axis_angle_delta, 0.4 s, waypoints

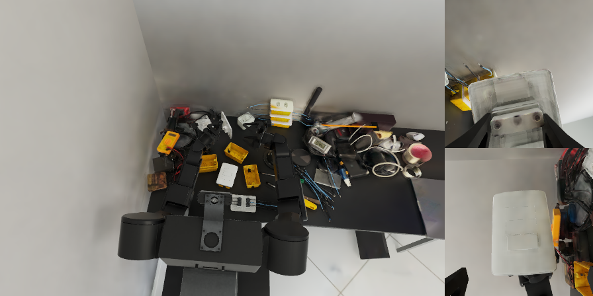R 574 -91 196, 32 95 0, 1 0 -100, 99. L 606 26 199, 80 -58 17, -25 -6 97, 43. Camera -173 -35 1221, 53 3 -85, 7 -100 1

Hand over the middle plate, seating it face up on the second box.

right position: 0.0 0.0 0.0; rotation: 0.00 -0.43 -0.90 0.6; gripper: 10.0
left position: -0.3 0.0 -0.6; rotation: 0.11 0.96 -0.26 0.7; gripper: 2.6
